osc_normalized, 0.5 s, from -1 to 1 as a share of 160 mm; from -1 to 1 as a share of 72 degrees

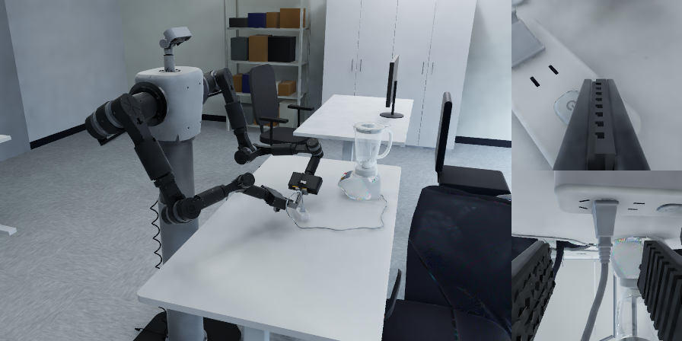R 514 95 79, 67 60 -44, -66 75 0, 39. L 512 194 52, -12 -81 -57, -99 14 2, 0. Camera 989 -1677 903, -32 88 -34, 94 34 0

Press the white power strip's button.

[-0.059, -0.056, 0.043, -0.004, 0.000, -0.002, 0.01, -0.001, 0.004, 0.007, 0.001, 0.002, 0.003, 1.00]
